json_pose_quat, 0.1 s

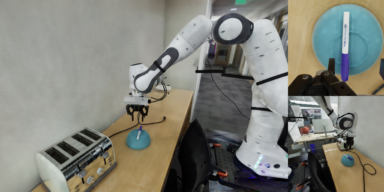R 621 -39 174, -1 0 -100, 98 19 -1, 60. Camera 317 685 621, 32 -88 -34, -94 -34 0
{"arm": {"position": [0.621, -0.039, 0.174], "rotation": [0.003, -0.637, -0.771, 0.003], "gripper": 0.060}}

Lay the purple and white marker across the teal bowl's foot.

{"done": true}
